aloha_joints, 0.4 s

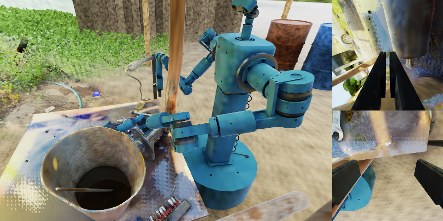R joints 129 -87 73 105 19 -139 -154, 384 -422 132, 1 -1 -100, 1 -100 1, 72. L joints 13 97 40 -45 -32 44 -4, 779 121 121, 84 4 -55, -54 23 -81, 4. Camera 476 858 835, -9 -82 -56, -99 11 0
[0.227, 1.687, 0.694, -0.783, -0.565, 0.761, -0.067, 0.06, 2.249, -1.520, 1.271, 1.828, 0.330, -2.434, -2.693, 1.00]

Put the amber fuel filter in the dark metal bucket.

[0.294, 1.710, 0.806, -0.493, -0.596, 0.385, 0.041, 0.05, 2.249, -1.520, 1.271, 1.828, 0.330, -2.434, -2.693, 1.00]
